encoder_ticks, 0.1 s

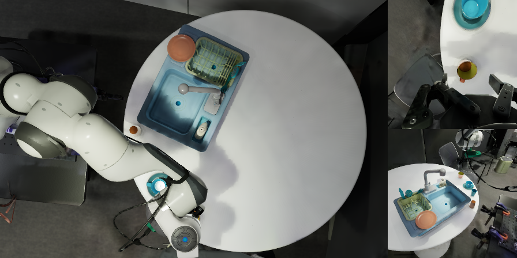R joints -1 42 -34 -96 30 130 -9, 585 -339 104, 1 0 -100, 61 79 1, 84. Camera 591 -130 1516, 0 7 -100, 100 7 0
2034,2524,1665,950,2387,3526,1943,84

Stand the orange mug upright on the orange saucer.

2020,2550,1674,983,2386,3514,1961,84
